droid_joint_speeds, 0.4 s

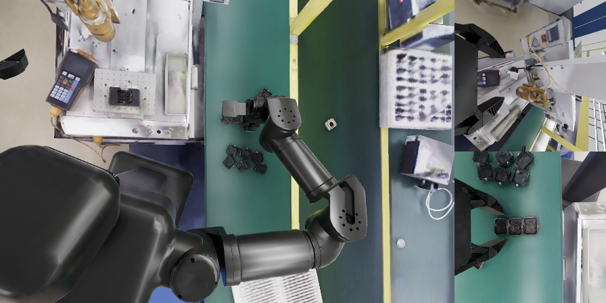R joints 85 -112 -64 -115 -1 27 65, 400 -312 13, 0 0 -100, 94 34 0, 62. L joints 20 36 67 -150 133 87 55, 311 332 239, 82 -13 -56, -16 -99 1, 94. Camera 193 -141 850, 7 -17 -98, 33 -93 18

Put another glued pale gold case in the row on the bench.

[-0.03, 0.02, -0.01, -0.03, 0.00, 0.01, 0.03, 0.31, 0.00, 0.00, 0.00, 0.00, 0.00, 0.00, 0.00, 0.00]
